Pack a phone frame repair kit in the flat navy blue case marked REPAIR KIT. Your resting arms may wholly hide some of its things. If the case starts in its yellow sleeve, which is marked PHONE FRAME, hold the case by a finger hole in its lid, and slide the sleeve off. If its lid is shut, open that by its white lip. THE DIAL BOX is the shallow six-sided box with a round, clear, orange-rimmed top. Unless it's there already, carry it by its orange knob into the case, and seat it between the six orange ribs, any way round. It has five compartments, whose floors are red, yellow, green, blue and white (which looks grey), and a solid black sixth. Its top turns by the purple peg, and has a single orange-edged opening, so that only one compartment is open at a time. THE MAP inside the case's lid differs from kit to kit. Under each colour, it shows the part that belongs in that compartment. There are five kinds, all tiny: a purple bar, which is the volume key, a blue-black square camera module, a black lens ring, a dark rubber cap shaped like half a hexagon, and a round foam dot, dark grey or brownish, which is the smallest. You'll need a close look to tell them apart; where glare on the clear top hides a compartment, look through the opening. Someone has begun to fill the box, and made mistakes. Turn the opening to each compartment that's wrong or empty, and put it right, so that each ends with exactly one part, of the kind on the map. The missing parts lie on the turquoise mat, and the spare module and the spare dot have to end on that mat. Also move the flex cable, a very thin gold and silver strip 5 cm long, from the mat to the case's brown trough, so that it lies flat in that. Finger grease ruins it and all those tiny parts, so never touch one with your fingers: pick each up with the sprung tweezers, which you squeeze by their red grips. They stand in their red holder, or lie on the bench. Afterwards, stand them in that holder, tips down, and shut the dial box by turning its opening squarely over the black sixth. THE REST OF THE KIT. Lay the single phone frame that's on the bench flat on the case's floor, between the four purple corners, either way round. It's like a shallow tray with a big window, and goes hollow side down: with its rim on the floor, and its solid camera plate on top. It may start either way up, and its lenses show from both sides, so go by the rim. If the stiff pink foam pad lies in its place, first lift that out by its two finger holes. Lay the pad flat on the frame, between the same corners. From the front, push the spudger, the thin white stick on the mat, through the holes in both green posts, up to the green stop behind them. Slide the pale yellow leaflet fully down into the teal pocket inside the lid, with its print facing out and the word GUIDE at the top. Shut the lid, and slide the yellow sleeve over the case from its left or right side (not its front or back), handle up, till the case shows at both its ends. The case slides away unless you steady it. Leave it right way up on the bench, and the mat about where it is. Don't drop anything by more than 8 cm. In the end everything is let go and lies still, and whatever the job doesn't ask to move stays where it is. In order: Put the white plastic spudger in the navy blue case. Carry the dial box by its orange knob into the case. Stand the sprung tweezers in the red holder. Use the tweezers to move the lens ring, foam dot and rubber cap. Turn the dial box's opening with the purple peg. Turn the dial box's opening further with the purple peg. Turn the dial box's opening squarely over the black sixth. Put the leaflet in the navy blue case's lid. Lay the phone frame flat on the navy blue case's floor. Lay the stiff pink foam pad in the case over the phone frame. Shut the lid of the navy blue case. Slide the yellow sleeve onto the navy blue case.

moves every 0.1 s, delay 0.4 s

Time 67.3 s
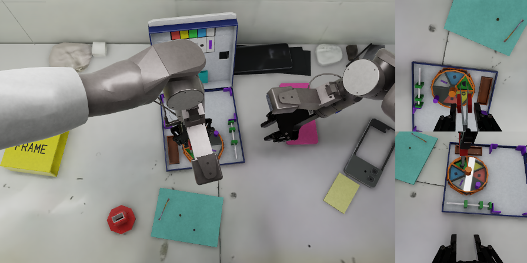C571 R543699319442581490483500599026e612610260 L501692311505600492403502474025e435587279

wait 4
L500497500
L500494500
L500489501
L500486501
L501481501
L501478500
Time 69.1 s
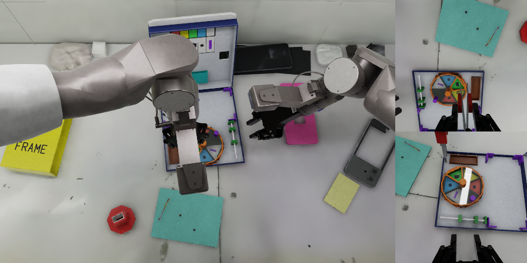C571 R534699320442581491484500599026e608610263 L497681304503600491401502485023e430580275

R468505500 L488501478500511500500
R482503499e492508505 L487504475500512500500
R495502499e499507500 L486507472500514500500
R500502499 L489506477499510500500
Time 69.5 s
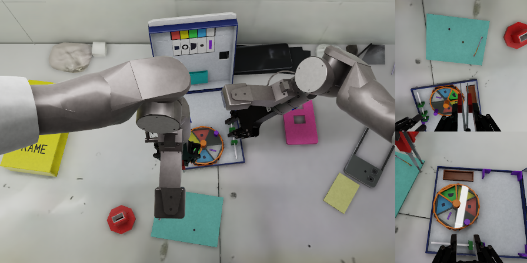C571 R520701322442581491484500599026e601612269 L492680294502600492400502504023e424575272

R501502499 L492507482499508500500
R501502499 L492509484500509500500e490510501
R501502499 L492510483499508500500e490511502
L495508485499506500500
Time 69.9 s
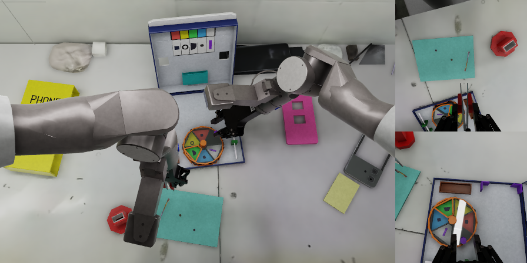C571 R513701322442581490483500599026e598614271 L487681284500600492402502522023e419574269

L498508492499503500500
L499509496
L499509498
L500508498
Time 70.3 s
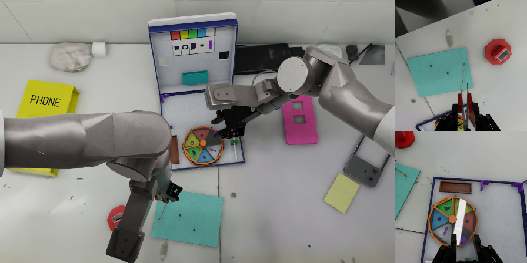C571 R513701322442581490483500599026e598614271 L483685278499600492405501533023e416576269

L500508498
L500509498e497510504
L500508498e496510504
L501504498
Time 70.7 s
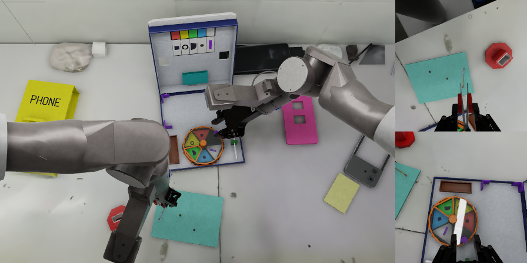C571 R513702322442581490483500599026e598614271 L483688277499600492406501534023e415578270

hold
hold
hold
R499511499
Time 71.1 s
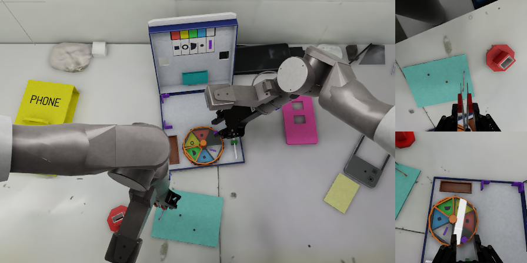C571 R513702322442581490483500599026e598614271 L483690276498600492406501534023e415581271

R499523499
R500518498
R501509498
R500503501
R500503500501500500482
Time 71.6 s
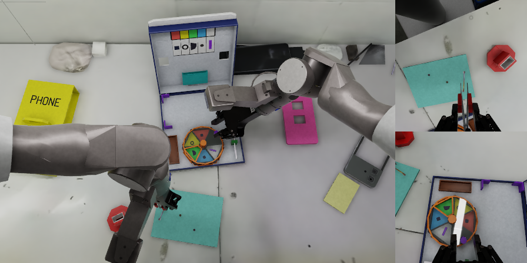C571 R513704322442581490483500599026e597615271 L483691276499600491406502534023e415581271

R499501500501500500482
R499500499500500500490
hold
hold
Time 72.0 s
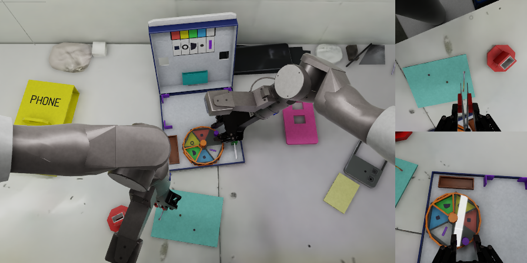C571 R513708321442581490483500599023e596617272 L483691276499600491406502534023e415581271

hold
R496501504
R492502508
R488502509 L500503500
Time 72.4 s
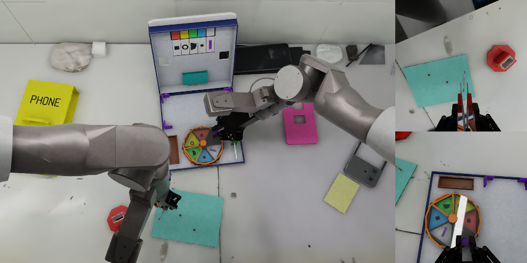C571 R513708321442581490483499598011e596617272 L483691276499600491406502534023e415581271

R488502506 L500505500
R490502504 L500505500
R493502503 L500504500
R494502501 L500503501e497506501
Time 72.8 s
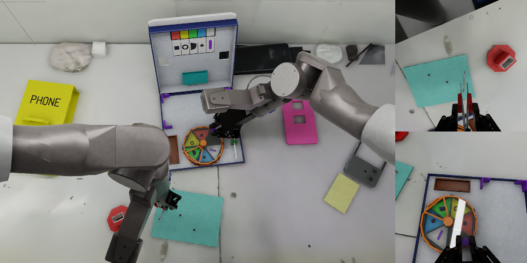C571 R511708323442581490483499599011e594618273 L483691276499600492406501534023e415581271

R494502501 L500503500e497507501
R494502500 L501503500
R494502500 L501503500
R495502500 L500503501
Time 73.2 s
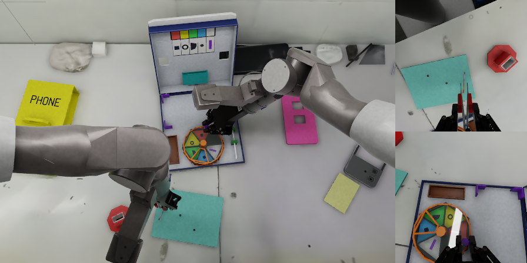C571 R507708325442581490483499598011e590619275 L483692276498600492406501534023e415583272

R496502500 L500503501
R498502500 L500502500500500500488
L500502499500501500488
L500502499500500500489
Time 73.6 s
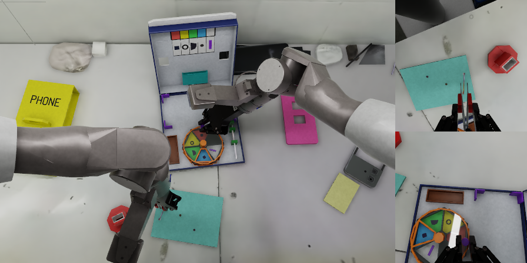C571 R505708325442581490483499598011e589619275 L483693276499600492406501534023e415584272

L500501499500500500492
L500501499500500500492
L500501499499500500492
hold
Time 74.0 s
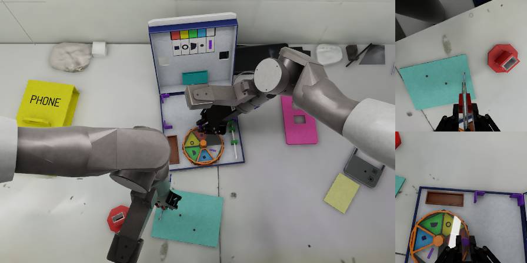C571 R504708325442581490483499598011e588619276 L483694276499600492406501534020e415585273

hold
hold
R501501500
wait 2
R501501500
R501501500
R501501500
R501501500
R501501500
R501501500
R501501500
R501501500500500499515 L500496499
R502500501500500499515 L500491499
R500496500500500500511 L499477500
R499492500 L500466501
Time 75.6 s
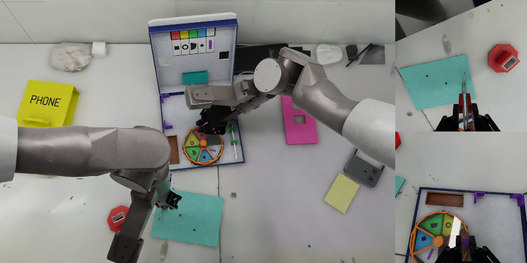C571 R503708325442581490483499598011e588619276 L483694276499600492406502534020e414584272

R499492500 L501476504
R499487501 L503487518502496499490
R499481501 L503490529501490500490
R499479502 L503490532501490500490
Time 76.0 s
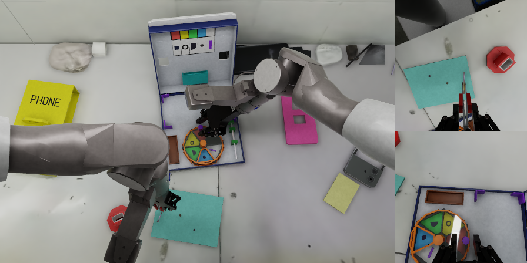C571 R504708325443582490483500599026e588619276 L483688275498600490406502534020e414582271

R514485499 L504492532501490500490
R529491496 L504493534501488500490
R532496497 L503495531501489500490
R531496496 L503499531501490500490
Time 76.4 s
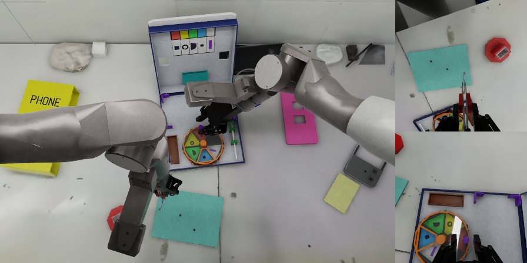C571 R504704325443582490483500599026e590617275 L484682282500600491403502526020e414579270

R533495495 L504502534500489500490e516500507
R531495497e521501485 L503503531500489500490e516500506
R531495496e520502485 L502506529501490501490
R530495495 L503509526500490500490
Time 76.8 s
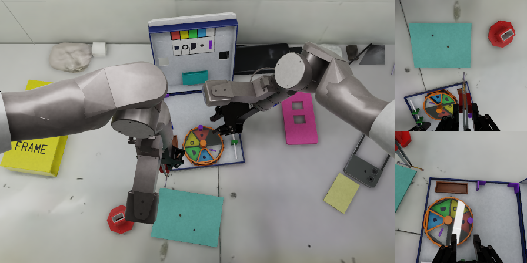C571 R514701323443581490483500599026e597614271 L486680295501600493401502511020e417579271

R529496496 L502510523500491500490
R517496498 L500506514500495500490
R513496498 L500506505
R514497497 L501507502
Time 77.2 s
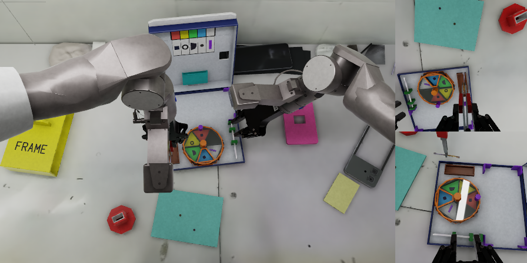C571 R527700321443581490483500599026e605614266 L487682307502600493400502496020e422580274

R516497499 L501507502
R512497499 L500506502
R509497500 L500505501
R508497499 L500504501
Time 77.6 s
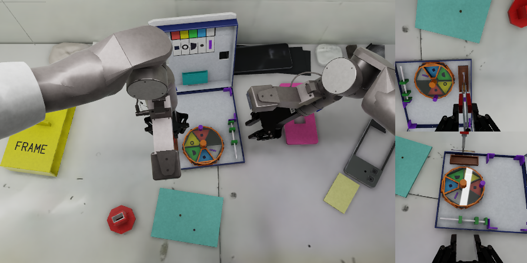C571 R535700320443581490483500599026e609613262 L488685312503600493401502489020e424583276

R508497499 L501503501
R508497499 L501503501
R508497499 L500503502
R505497500 L500502502
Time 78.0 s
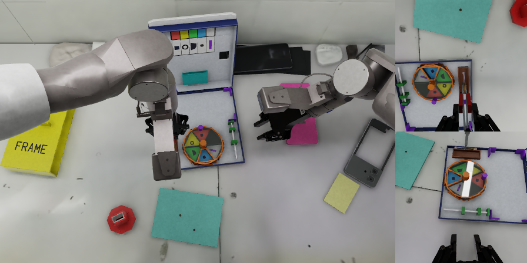C571 R539699319443581490483500599026e611613260 L488688312503600493401502489020e425585276

R502498500
R501498500
R501498501
R500498501
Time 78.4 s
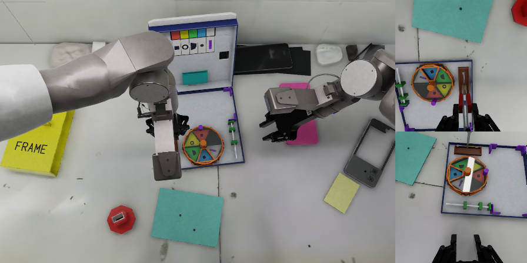C571 R542699319443581490483500599026e612613259 L488689312503600493401502489020e425585277

R500498500
hold
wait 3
L500503500
L500506500
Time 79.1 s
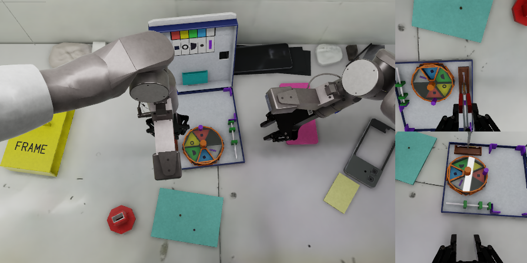C571 R543699319443581490483500599026e612613258 L488689313503600493401502489020e426586277

L499506499500499501490
L499506500
L500506500
L499505500
L499504500
L500502500500500500514
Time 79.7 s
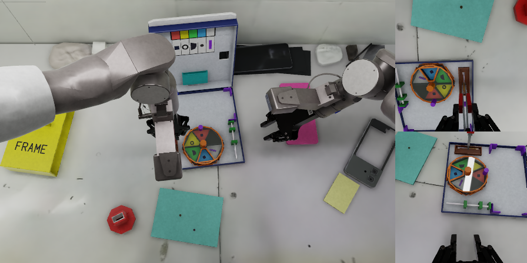C571 R543699319443581490483500599026e613613258 L488691313503600493401502489020e426586277

hold
L500501500500500500496e497504500
L500501500500500500489e496504500
L500500500500499500493
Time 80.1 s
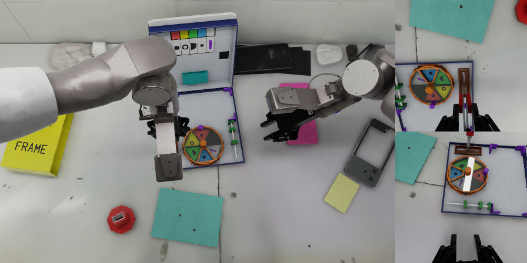C571 R543699319443581490483500599026e613613258 L488692313502600493401502489022e426587278

hold
hold
hold
hold
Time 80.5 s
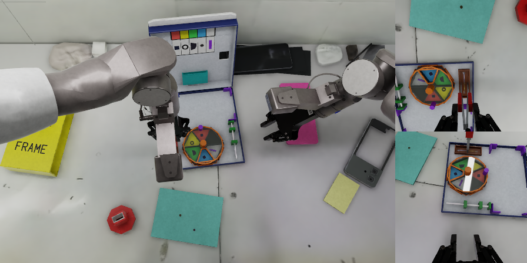C571 R543699319443581490483500599026e613613258 L488693313502600493401502489023e426588278

hold
hold
hold
L500498500
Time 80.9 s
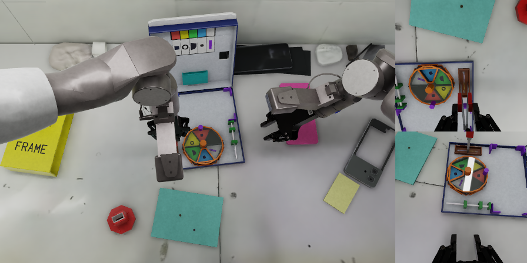C571 R543699319443581490483500599026e613613258 L488693313502600493401502489023e426588278

L500495500
L500489500
L500485500
L501478501
L501473500
L513477498501493499500
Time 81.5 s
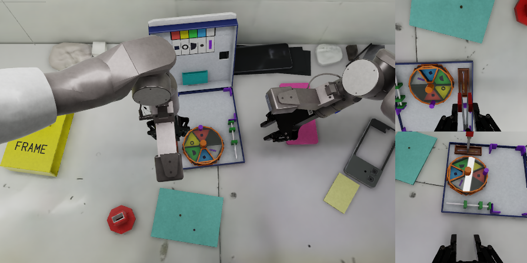C571 R543699319443581490483500599026e613613258 L488692313502600493401501488023e426588278

L524484496501485498500
L531490493500483499500e519487499
L531494493500484499500e522488500
L518497497501491500500
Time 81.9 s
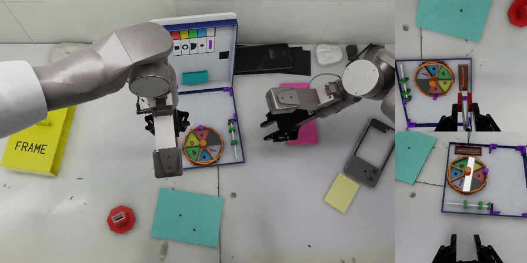C571 R543699319443581490483500599026e613613258 L489683312503600493401501486023e425583276

L513503497501492501500
L516507497500489500500
L517508495500491500500
L510506497500494500500
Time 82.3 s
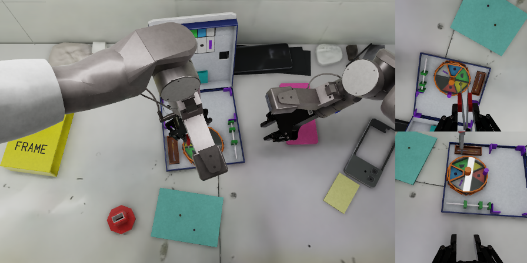C571 R543699319443581490483500599026e613613258 L500679310506600494407504463023e431580275

L506507498
L504509500
L503509500
L502508500
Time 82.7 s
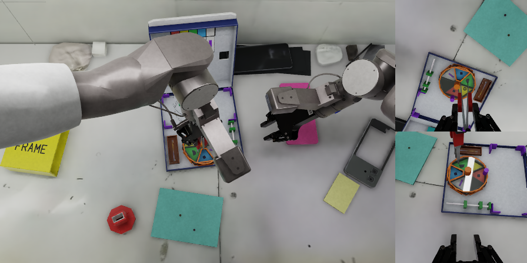C571 R543699319443581490483500599026e613613258 L505682308506600495413503451023e435580276

L501508500
L501508500
L502507501
L501505501
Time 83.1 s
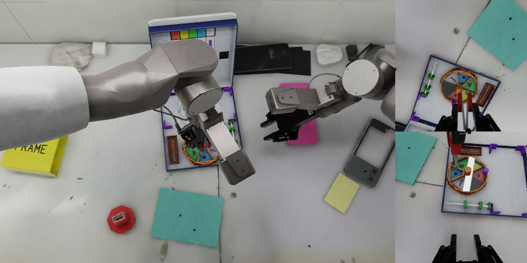C571 R543699319443581490483500599026e613613258 L507685308506600495413503450023e436582277

L500502501
hold
hold
hold
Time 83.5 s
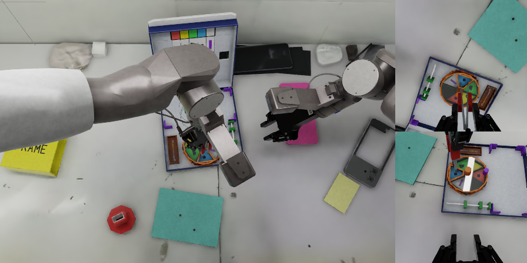C571 R543699319443581490483500599026e613613258 L507687308506600495413503450023e437583278

L500502500
L500504500
L500506499
L500507499
L500505499
L500504500e496507502
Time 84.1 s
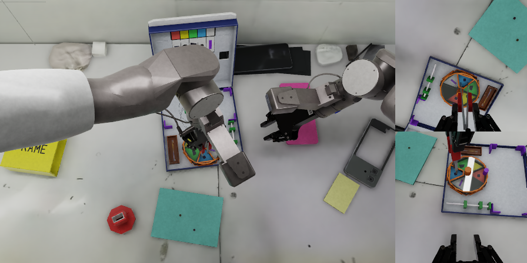C571 R543699319443581490483500599026e613613258 L507688308507600495413503450023e437583278

L500503500e496507502
L500502499
hold
hold
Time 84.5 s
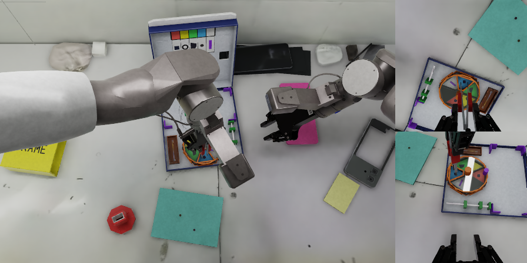C571 R543699319443581490483500599026e613613258 L507690308506600496413503450023e438585278

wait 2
L500502500
L500504500
L501505500
L501504500
L500502500
L500502499
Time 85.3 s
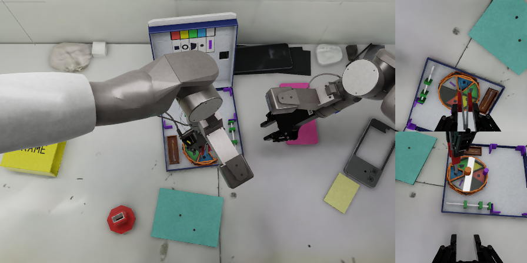C571 R543699319443581490483500599026e613613258 L507691308506600495413503450023e437586279

L500502499500500500488
L500502499500500500488
L499502499500500500491
L499502499500500500491
L499502499500500500491
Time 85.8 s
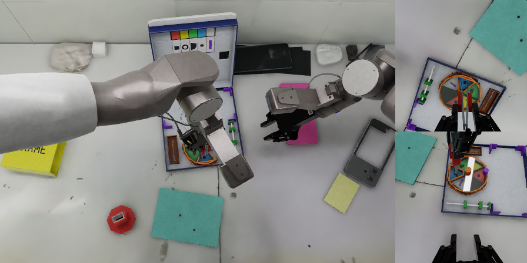C571 R543699319443581490483500599026e613613258 L507692308507600495414504450022e437587279

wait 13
L499499499
L499496499
L499490499
L500485501
L501478501
L501474501
L501479487
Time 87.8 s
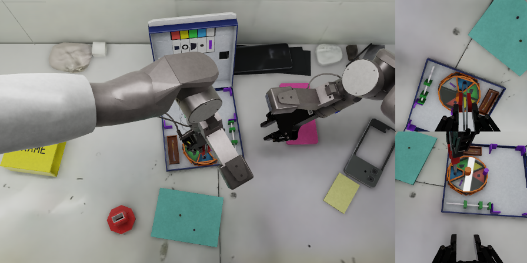C571 R543699319443581490483500599026e613613258 L507691308507600495413503450020e437586279

L500486472
L500489464
L500492479
L500496479
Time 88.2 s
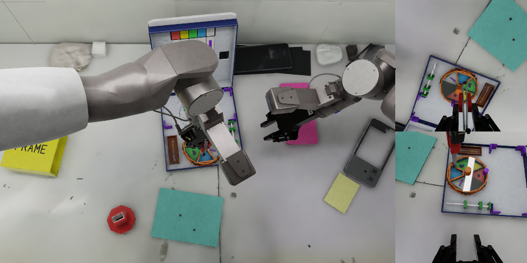C571 R543699319443581490483500599026e613613258 L507684307506600495414503450020e435582277

L499499471501500499490
L500499463
L499504465
L500508471e495505501
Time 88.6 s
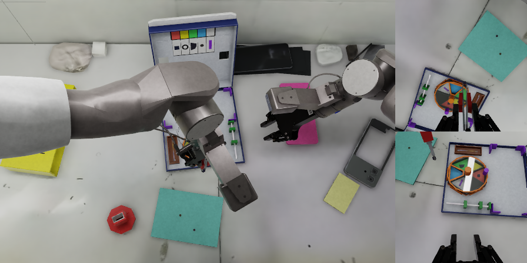C571 R543699319443581490483500599026e613613258 L506681296506600495414503450020e432578275

L499509476e496507503
L501507479
L500505485
L500507491
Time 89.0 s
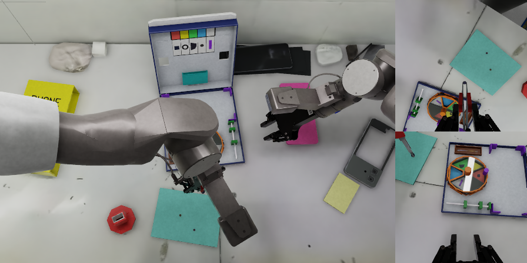C571 R543699319443581490483500599026e613613258 L505682283507600496414504450020e429576274

L501509496
L500509497
L500507498
L500507498
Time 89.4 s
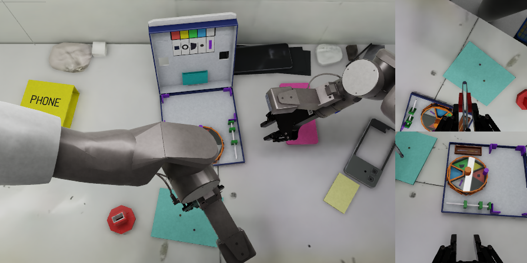C571 R543699319443581490483500599026e613613258 L505685276507600496413504450020e429578274

L500507498
L500507498
L500504499
hold
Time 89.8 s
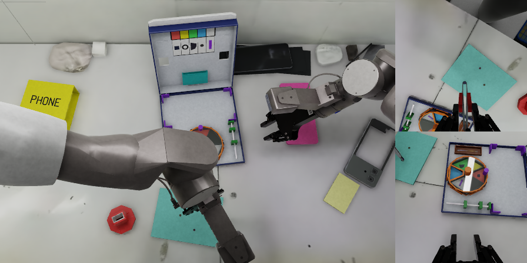C571 R543699319443581490483500599026e613613258 L505688275507600496413504450020e429580275

hold
hold
hold
L500503500
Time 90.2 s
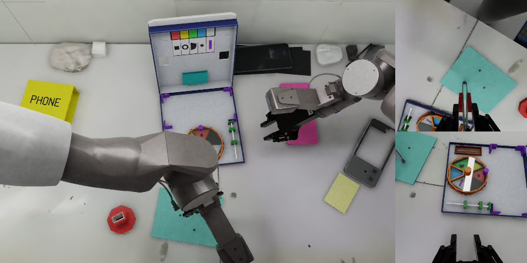C571 R543699319443581490483500599026e613613258 L505691274507600496413504450020e430581276

L501506500
L500506500
L500504501
L500503501
L500502500500500500514
hold
